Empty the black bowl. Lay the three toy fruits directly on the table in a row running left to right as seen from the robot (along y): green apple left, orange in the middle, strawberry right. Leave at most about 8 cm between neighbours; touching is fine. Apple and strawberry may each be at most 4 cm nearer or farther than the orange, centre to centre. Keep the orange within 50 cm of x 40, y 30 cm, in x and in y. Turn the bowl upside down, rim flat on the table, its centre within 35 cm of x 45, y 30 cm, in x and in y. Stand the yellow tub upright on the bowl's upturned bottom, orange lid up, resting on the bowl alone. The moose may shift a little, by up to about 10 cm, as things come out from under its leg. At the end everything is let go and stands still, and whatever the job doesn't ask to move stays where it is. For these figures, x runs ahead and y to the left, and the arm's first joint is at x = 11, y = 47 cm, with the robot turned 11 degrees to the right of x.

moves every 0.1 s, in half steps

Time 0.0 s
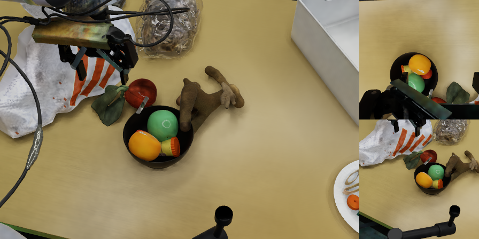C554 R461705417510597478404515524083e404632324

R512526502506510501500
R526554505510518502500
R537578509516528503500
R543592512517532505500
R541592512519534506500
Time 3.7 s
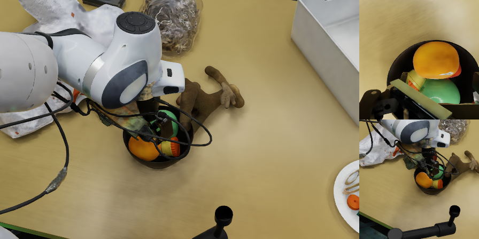C554 R478755421500600500424500565083e415631340

R499562504
R502550502
R502542502
R502532502
R502528502
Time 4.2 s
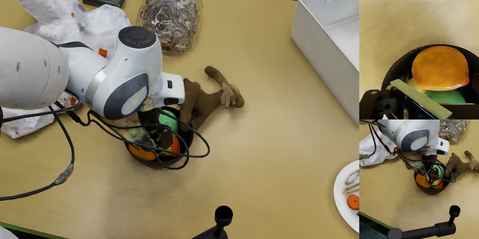C554 R479764421500600499424500566083e418632345

R500524502
R500516502
R500514502
R500514502
R500518502
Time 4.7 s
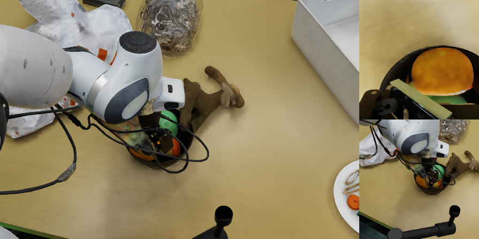C554 R479768421500600499425500566083e419632348

R498520502
R498514502
R500508502
hold
hold
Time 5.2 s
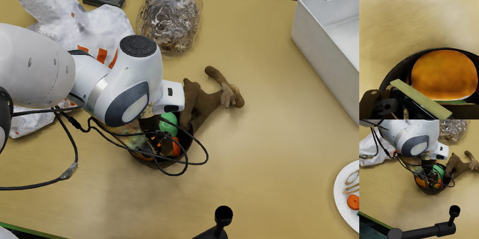C554 R479770421500600499425500566083e420633349

hold
hold
R500498502502496500460
R500498502502498500460
R498500502502498500460
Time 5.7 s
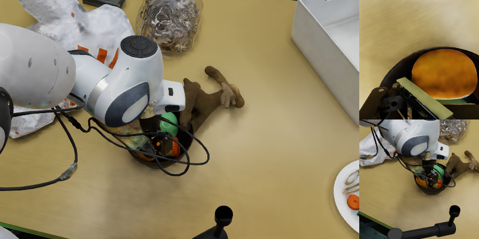C554 R479770421499600500424500565072e420633349

R498500502500500500460
R496500501500500500460
R498500502500500500460
R498500500500500500460
hold
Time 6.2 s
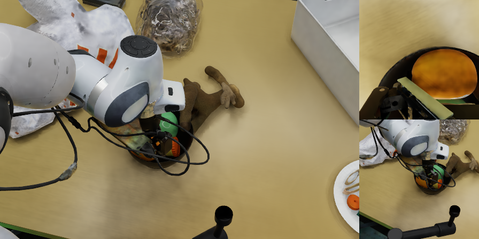C554 R479770422499600500424500565071e420633349

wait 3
R498470500
R498442500
R510400500
R519364495500500500490
R548374493500500498490
R572398487501500494490
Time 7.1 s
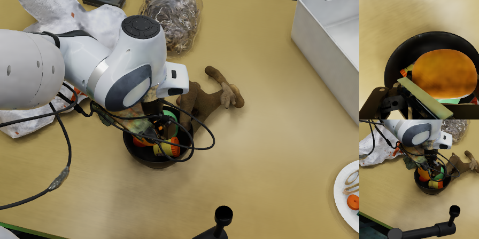C554 R482754424500600504424497565071e416631341

R589430482499500494490
R571462481495498495490
R577478482494498497490
R586490486495498495490
R602496488495498495490
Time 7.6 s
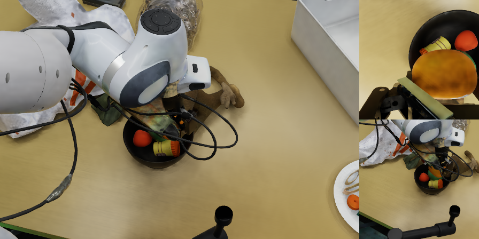C554 R494748422503600508424497565071e417631340

R587498492494498497490
R590500498497498495490
R595500503501498496490
R607500506503500494490
R589500502
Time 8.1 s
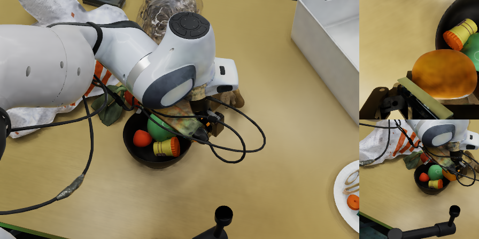C554 R509747421506599509424499565071e422632346

R593500503501500496490
R597500506501498494490
R609500506503498494490
R591500505
R593502503503500496490
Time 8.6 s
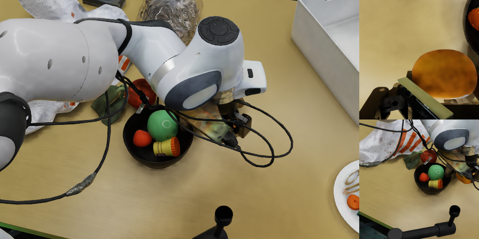C554 R523747420509599512424499565071e427635352

R599502506503498494490
R609502506503498494490
R591502505
R595506505501500496490
R598508508503500494490
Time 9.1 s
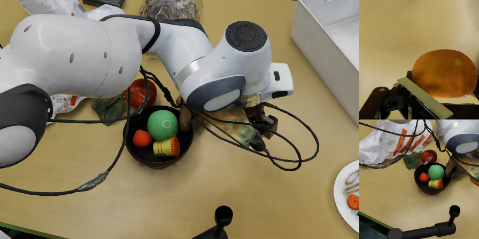C554 R538747420512598515424499565071e433638358

R608510508505498495490
R588510506
R586528510
R583544515501498496490
R588558520503498496490
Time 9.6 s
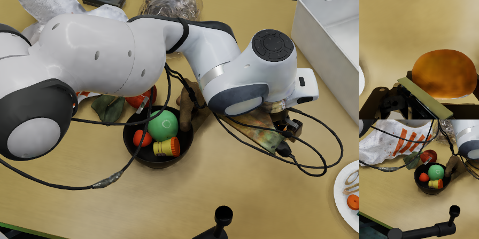C554 R551751420515597517424500565071e441643364

R570550519
R557562521
R546572525
R540578528
R534564523
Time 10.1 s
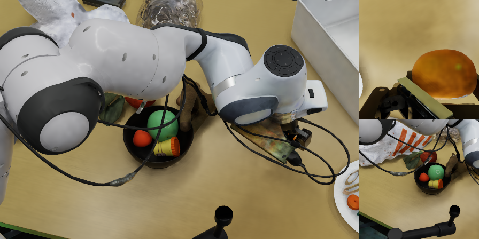C554 R558763422516597517424501565071e448650370

R531556520
R527548519
R525542519
R523538517
R521534516
